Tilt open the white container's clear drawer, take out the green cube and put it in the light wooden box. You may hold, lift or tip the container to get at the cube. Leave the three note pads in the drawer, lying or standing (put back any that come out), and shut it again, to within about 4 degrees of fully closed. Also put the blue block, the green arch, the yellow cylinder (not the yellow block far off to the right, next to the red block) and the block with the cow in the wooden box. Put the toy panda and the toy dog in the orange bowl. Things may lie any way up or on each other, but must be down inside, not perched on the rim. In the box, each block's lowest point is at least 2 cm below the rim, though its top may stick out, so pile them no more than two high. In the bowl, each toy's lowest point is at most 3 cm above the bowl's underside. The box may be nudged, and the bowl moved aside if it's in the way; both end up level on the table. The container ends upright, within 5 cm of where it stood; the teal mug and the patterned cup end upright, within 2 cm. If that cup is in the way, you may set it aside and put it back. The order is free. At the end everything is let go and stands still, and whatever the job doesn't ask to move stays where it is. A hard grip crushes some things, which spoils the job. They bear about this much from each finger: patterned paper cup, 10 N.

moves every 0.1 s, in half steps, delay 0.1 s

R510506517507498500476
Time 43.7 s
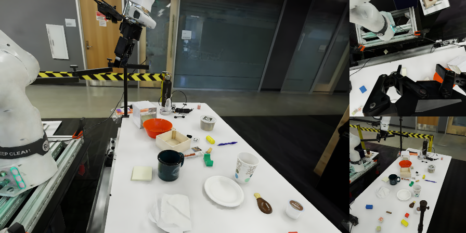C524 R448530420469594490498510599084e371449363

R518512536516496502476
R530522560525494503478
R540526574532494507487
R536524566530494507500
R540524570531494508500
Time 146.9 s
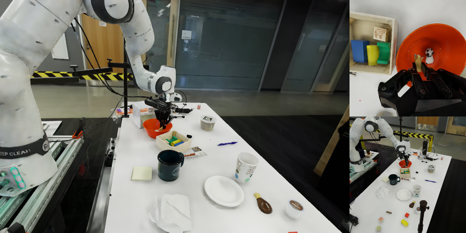C524 R493622474499600501422498563016e443478401

R500534490
R502516494
R504502495
R504498495
R503498492497502498514
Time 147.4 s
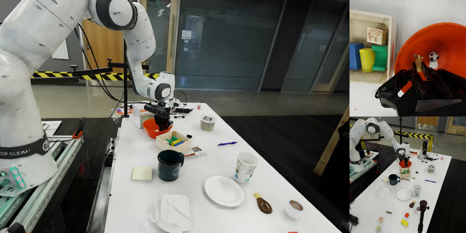C524 R493626474499600501422498563016e445481403

R502500491497502498513
R502500491497502498513
R499500492497502498507
R498500493
R496500495
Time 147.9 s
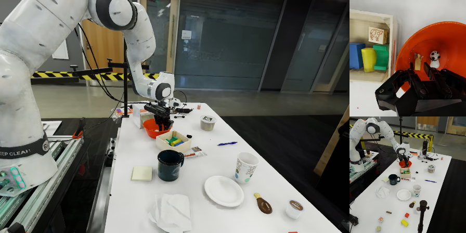C524 R494626473500600500423500564029e445481403

R496500495
R496498495
R496498495
R496498495
R495498496
R494482501499504502500
R492464507500508500500
R489464522500520500500
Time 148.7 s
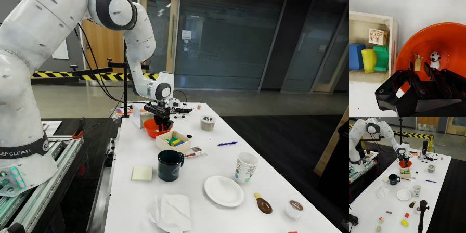C524 R493626473501600500424501565030e444481403

R482466534500530500500
R483476530500526503500
R491488533500524503500
R502494531500520503500
R509498532500520503500
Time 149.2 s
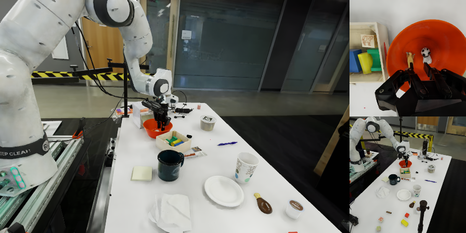C524 R491623478501600500433501574030e442479405

R509502529500514503500
R511508528502510504500
R514512525502506504500
R517516525502504504500
R518516526
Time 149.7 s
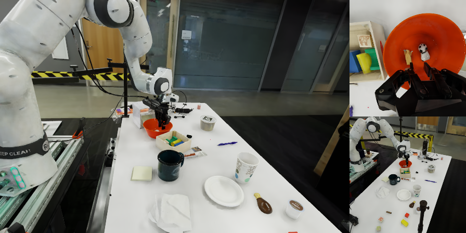C524 R492622480502600499438502578030e441480406

R517516528
R514514525
R511512523
R507508518
R505506516
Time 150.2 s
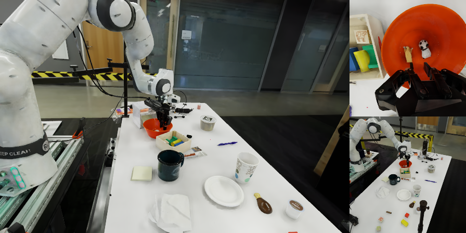C524 R494624481502600499438502579030e442482407

R504506515
R504506515
R505506514
R503506510
R502504504
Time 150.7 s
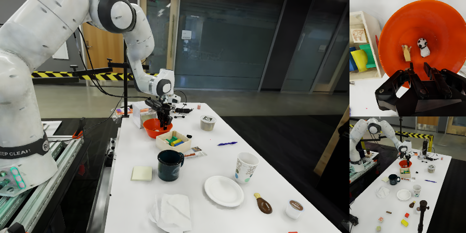C524 R494624483501600500440501580030e443484408

hold
hold
hold
hold
hold
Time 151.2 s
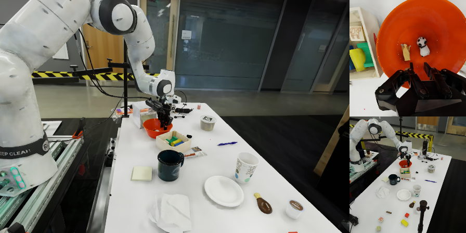C524 R494625484500600500439500579030e443485408

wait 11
R514496511503500500500
R531496525506500499500
R547498537507500498500
R557502547510500497500
R560510554510500497500
R560518557511500498500
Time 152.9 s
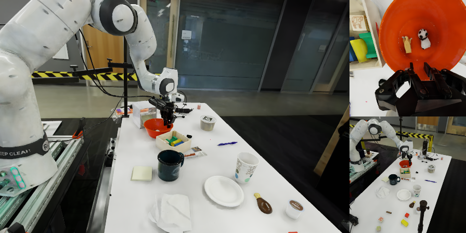C524 R501622487503600503439499579030e444486408

R560522560511500498500
R562524561511500498500
R562522564511500498500
R562522564511500498500
R562522564511498498500
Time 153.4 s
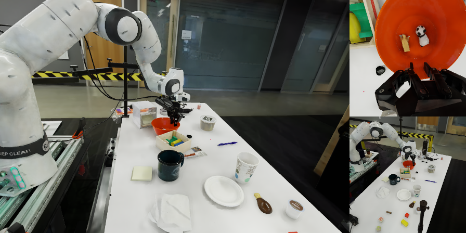C524 R511622494505600508439496579030e447492410

R562522564513498500500
R564522562513500500500
R565522563513500500500
R562522561511500498500
R560522560511500498500
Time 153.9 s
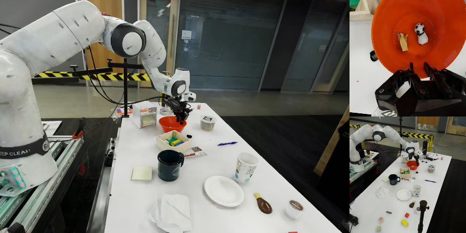C524 R522622503507599515438493578030e451502412

R544522548508500499500
R529522534507500500500
R504500515
R484476498
R466440475501492498500
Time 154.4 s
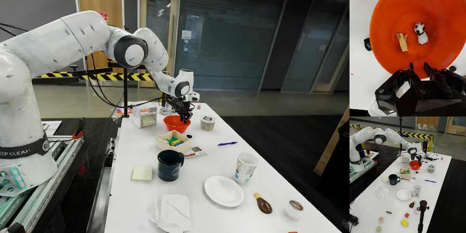C524 R526622507508598517438491578030e452507413

R453408453498482496500
R442404437496468492500
R435412430494460488500
R432440430492452484500
R432462434490450483500
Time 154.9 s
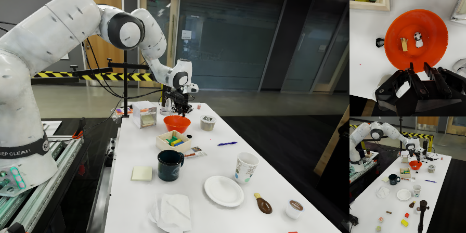C524 R520606500508598517424495565030e449491407

R431478442490448483470
R435482450493448482470
R438482456493448482473
R440480460494448481481
R441476466494448481490
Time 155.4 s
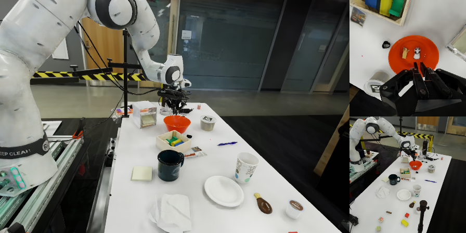C524 R509603492512598514408506538001e444478401

R440474470494446481500
R439474475493446482500
R438472479493446482500
R439472485496446482500
R437472491496446482500
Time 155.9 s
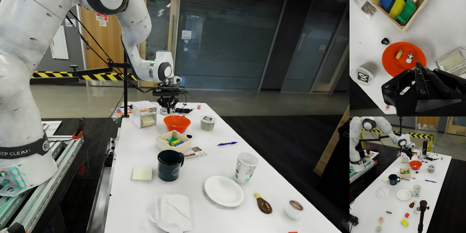C524 R500599488516598512401515508000e439471397

R438472494496448482500
R435472497496448482500
R434472501496446482500
R434474506496446482500
R435480517498452483500
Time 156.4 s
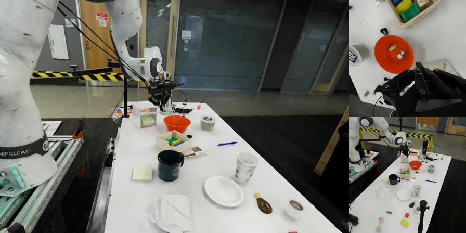C524 R487595487521597513407524472000e432465395

R441486523498458486500
R449492529500464487500
R463494527502474491500
R473498527503480492500
R480498527505484494500
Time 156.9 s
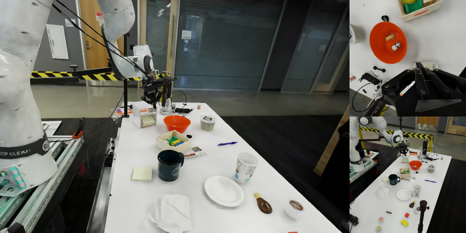C524 R479594489524596514416527453000e429463395

R481500529504488495500
R481502529505488496500
R483504530505490496500
R483506530505490496500
R485506531505490496500
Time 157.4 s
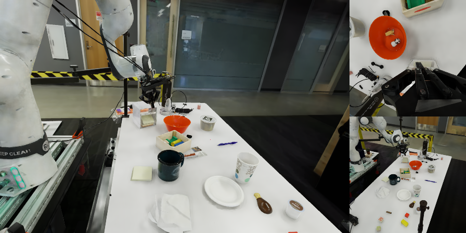C524 R476594491525596514419529449000e428463396

R487506528505492496500
R492506524504494498500
R496506522506496499500
R499506519506496499500
R499506519506496499500
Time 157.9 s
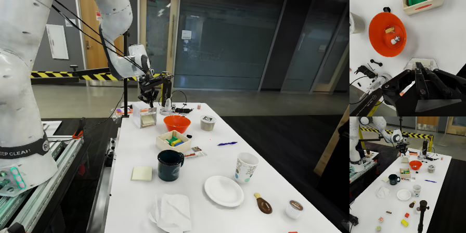C524 R474594492525596515420529447000e427463396

R499506519506496499500
R499508519
R501508516
R502506511
R503502510
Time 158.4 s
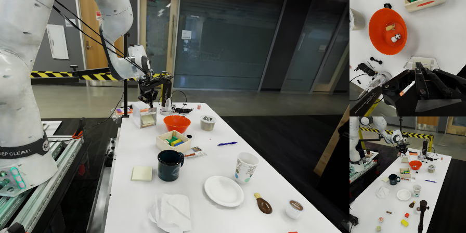C524 R474595494525595517422530445000e428463397

R502498507
R502498504
hold
hold
hold
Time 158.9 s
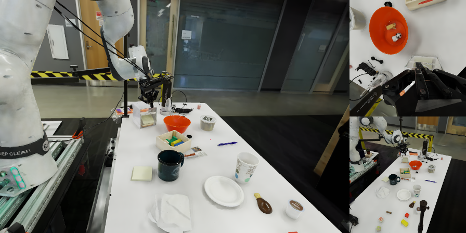C524 R474595495525595518422531446000e429464397

hold
R494502498
R490506500
R489508502
R490510503
R494510501
R496512502
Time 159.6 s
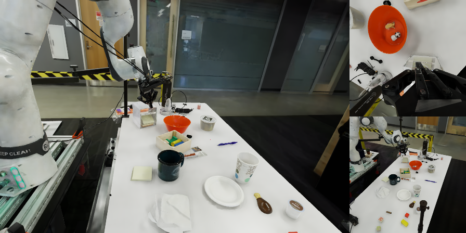C524 R473596495525595517422531446000e429464398

R499512502
R500512503
R500514503
R502514501
R502512501
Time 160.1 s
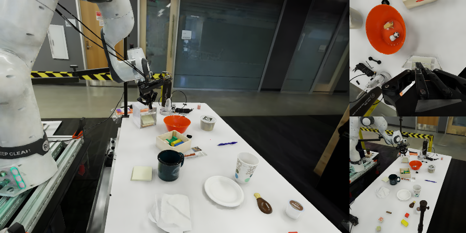C524 R473599495525595517422531446000e429465399

R502510501
R500510500
R500510500
R500510500
R500510500
R500510500
R500510500
R500500500
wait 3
R497504500
R494508501
R494510501
R494510501
R495510494
R495512486
R494512478
R493512470
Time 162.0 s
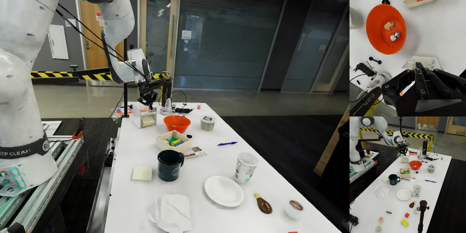C524 R473599495526595518422531446000e429465399

R496514462
R499514454
R501516451
R501516448
R500518450
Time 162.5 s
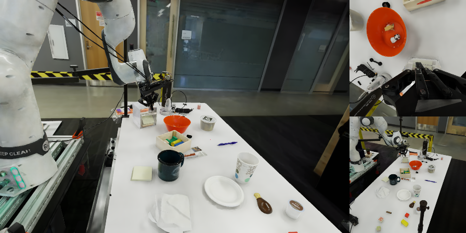C524 R475599493526595519422532447000e430465398

R500518453
R498518456
R497518458
R495520459
R497520460
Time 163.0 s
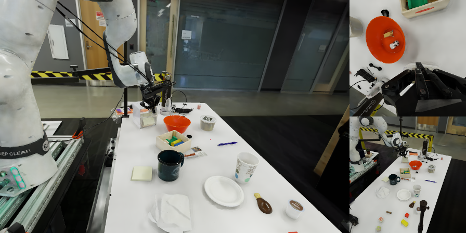C524 R479602487526595518421532447000e431465397

R497522463
R501524466
R501526468
R501526471
R502526474
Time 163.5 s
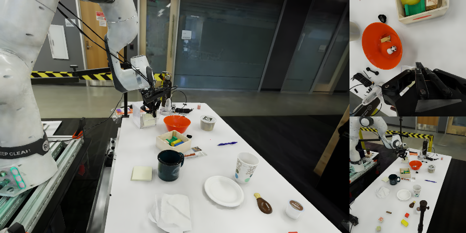C524 R480607482526595517422531446000e433466397

R502524477
R503524480
R501522481
R502522484
R504520485
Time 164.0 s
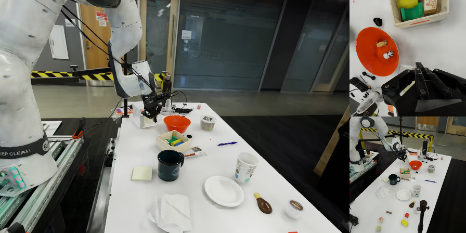C524 R482612478525595517422530446000e435468398

R504518488
R506518489
R506514492
R506512495
R506506499
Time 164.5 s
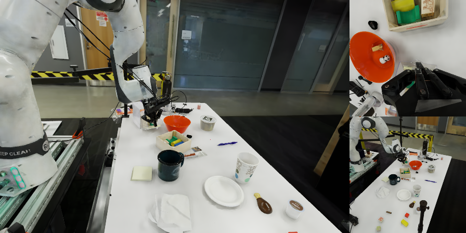C524 R483617474525596517421530446000e437471399

R505502504
R504496505
R502492507
R498464509
R496438512
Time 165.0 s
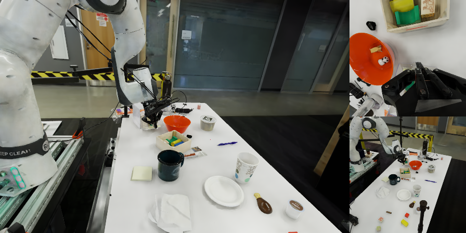C524 R483619474525595517421530446000e437471399

R486408515503500502524
R480386510502500507524
R465398497503496520521
R450418483505494531513
R440446473506490539505
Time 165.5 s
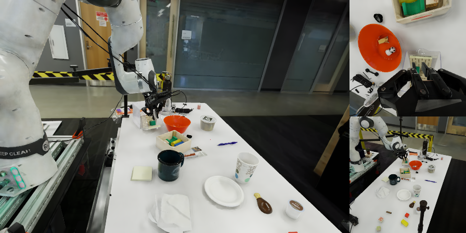C524 R481606481518596522419527448021e437467393

R440466470506490539500
R450480473505490531500
R453488483504490528500
R454494491504490525500
R456494495504492525500
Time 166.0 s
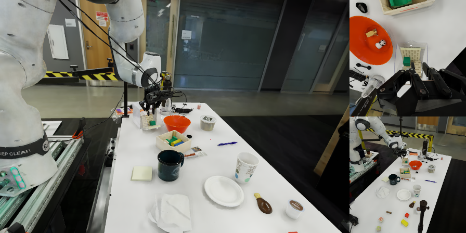C524 R473600479496596527416512447023e442466379

R461494496505492524500
R469494495504492518500
R471492496502492517500
R471492496502492517500
R470490497504492518500
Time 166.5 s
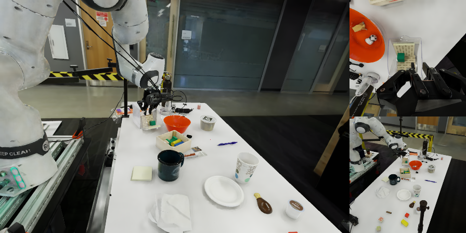C524 R469600479485594530416504446023e446468375

R477490498502494514500
R484492495500494510500
R486492495500494507500
R488490496499494504500
R489490494499494504500
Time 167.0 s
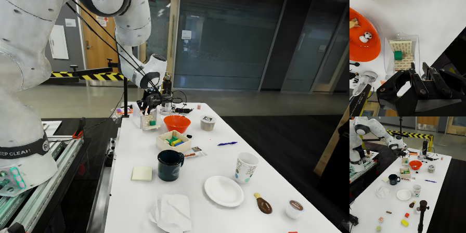C524 R467600480481593532416501446023e448470372

R489490494498494503500
R492492494
R495494494
R499496494
R500498493
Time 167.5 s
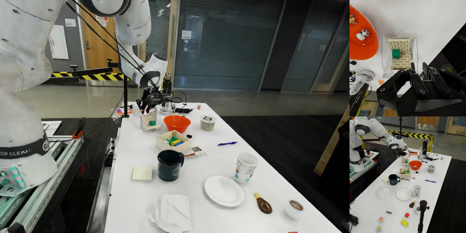C524 R466599480478593531417499444023e448470372

R502500494
R501500496
hold
hold
hold
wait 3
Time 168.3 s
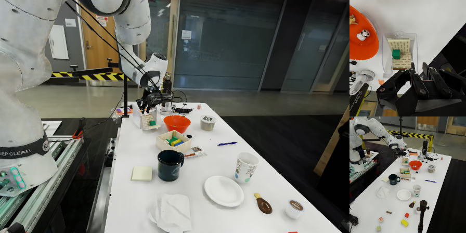C524 R466599479479593531418500443023e448469372

hold
hold
hold
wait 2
R496520509
R491538516
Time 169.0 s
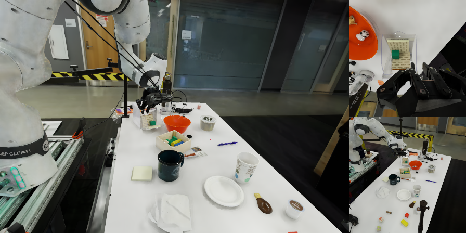C524 R465599479479593530418499443023e448470373

R487558525
R484568535
R483572540
R486572542
R491566538506500502500
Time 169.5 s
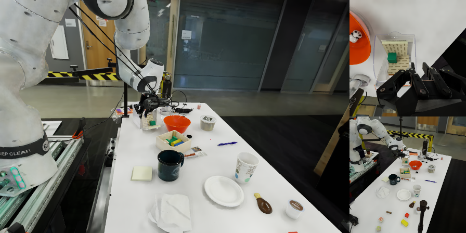C524 R462608480480594528418499443023e449472379

R494560535506500502500
R495554534506500502500
R496550532506502502500
R497540528
R498532523
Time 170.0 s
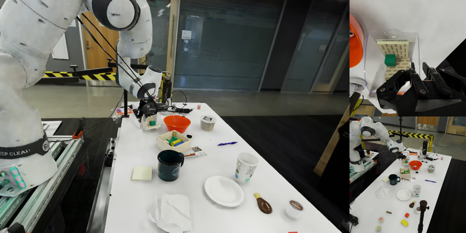C524 R461616484480594529418500443023e452477384

R499524519
R500520517
R500518517
R500518517503500502476
R498518516503500502476
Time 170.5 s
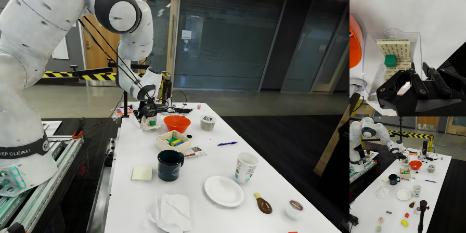C524 R461617485480593529418500443021e453479384

R499514512503500502479
R500508507502500501488
hold
R496502499
R496502499
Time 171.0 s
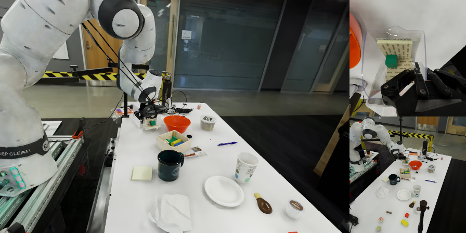C524 R461619486479593531418500443003e456482383

R497502498
R497502498
R497502498
R496502499
R498492496505500506496
R500484493512500511496
R500476490518500513496
R501468488521498515496
R500468490517498510496
R499470494512496507496
R494470501509496502496
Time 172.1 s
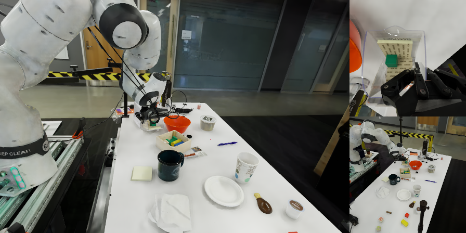C524 R462618485474589538417498445003e460486377

R490472503506494499496
R490472503506494499496
R493472500504496498496
R497476498
R500482493
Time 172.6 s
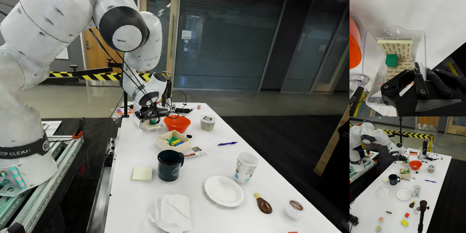C524 R461616486472587540417499444003e461486375

R504488491
R504492491
R503494492
R502498497
R500500500
